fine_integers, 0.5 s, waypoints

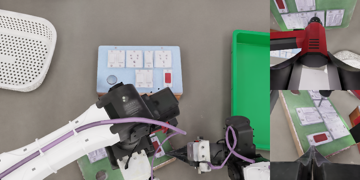R 198 -108 62, 3 98 -20, 96 3 28, 0. L 214 21 196, 0 4 -100, -37 93 3, 44. Camera -4 0 962, 39 -1 -92, 1 -100 2
19768,-10825,6233,-12103,-15814,-13131,0,21403,2150,19602,-5888,30766,574,4405

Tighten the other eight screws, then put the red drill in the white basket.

19148,-11692,4246,-13354,-15575,-12400,0,20395,3141,23102,-2087,30982,-980,0
